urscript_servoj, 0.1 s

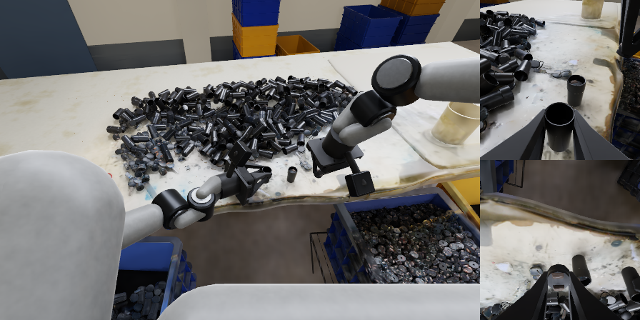R joints -77 51 -81 -103 -59 -49 -36, 445 -131 556, 18 8 -98, -32 95 2, 18. L joints -13 54 -48 -116 31 -8 -13, 470 -4 523, 49 -86 -17, -87 -49 -1, 24. Torso joints 520. Base. Camera 65 58 972, 71 0 -71, 0 -100 0
servoj([-1.3479, 0.8918, -1.4115, -1.7903, -1.0320, -0.8607, -0.6362]) # right
rq_move(204) # right
servoj([-0.2343, 0.9428, -0.8445, -2.0287, 0.5490, -0.1481, -0.2335]) # left
rq_move(188) # left
set_torso([0.520])
set_base([0.000, 0.000, 0.0000])

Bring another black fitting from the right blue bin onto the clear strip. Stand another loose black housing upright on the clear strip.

servoj([-1.3347, 0.7227, -1.3605, -1.7021, -1.0314, -0.8956, -0.6642]) # right
rq_move(255) # right
servoj([-0.1785, 0.9144, -0.8346, -1.9820, 0.5250, -0.2119, -0.2067]) # left
rq_move(255) # left
set_base([0.000, 0.000, 0.0002])
